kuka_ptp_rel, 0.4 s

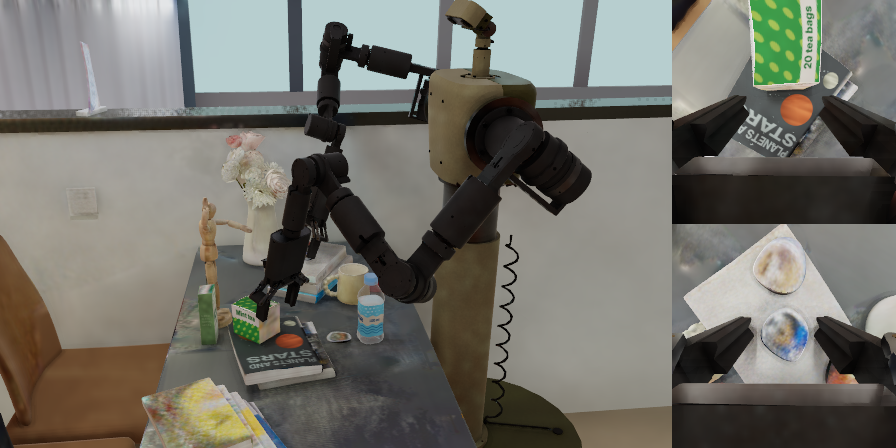R joints 13 81 -34 -99 76 46 67, 408 -187 96, 32 18 -93, 50 -87 0, 66. L joints -128 -87 136 -101 -31 109 -11, 489 213 125, 19 -18 -97, -71 -71 0, 76. Camera 492 1494 791, -10 -93 -34, -99 10 0

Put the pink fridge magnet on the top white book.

R: PTP_REL {A1 3.73, A2 -1.18, A3 1.16, A4 -1.97, A5 4.32, A6 1.06, A7 -2.12}
R: GRIP(56.9)
L: GRIP(77.1)
